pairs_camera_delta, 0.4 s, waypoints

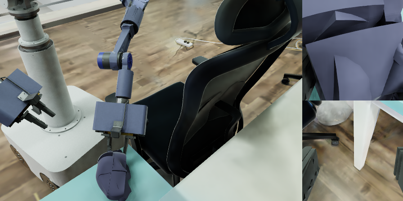R -301 54 681, 70 61 37, -15 63 -76, 41. L -99 156 677, -9 98 -17, -99 -8 9, 37. Camera 1353, 0 -77 -64

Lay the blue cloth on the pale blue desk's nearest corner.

R: position x=+0 y=+0 z=+1 rotation rx=+0.2 ry=-0.1 rz=+0.0 grip=+1 | L: position x=-5 y=+5 z=+4 rotation rx=+0.1 ry=+0.1 rz=+0.1 grip=-14
